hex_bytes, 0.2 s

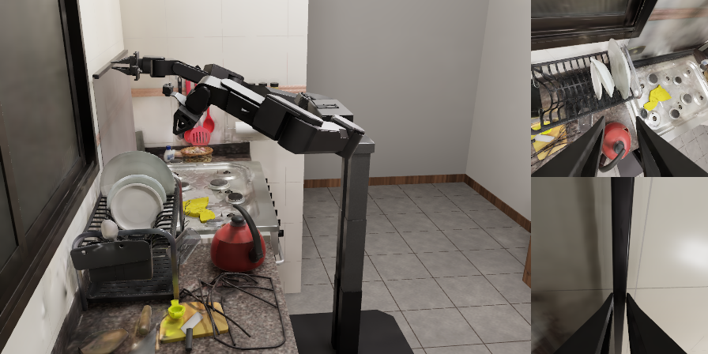R -569 287 2015, -100 -5 -8, 5 -100 0, 16. L -264 413 1568, -56 77 31, 22 -22 95, 40. Base. Camera 858, 0 34 94, 100 0 0

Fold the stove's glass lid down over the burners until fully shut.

7FB80E7417A67FB802FFF800800800800800800993800800800
